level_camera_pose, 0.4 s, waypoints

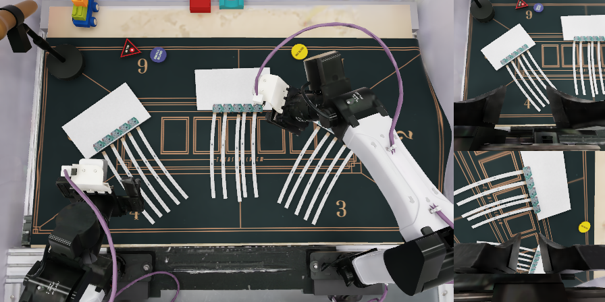R 140 693 177, -52 83 20, 30 -3 95, 42. L -249 662 11, 1 62 79, 100 -1 0, 93. Camera 813, 1 99 12, 100 -1 0
R535673294448583520530497595042 L438666253501562579600499500093

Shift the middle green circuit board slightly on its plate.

R523687307434575500499500600042
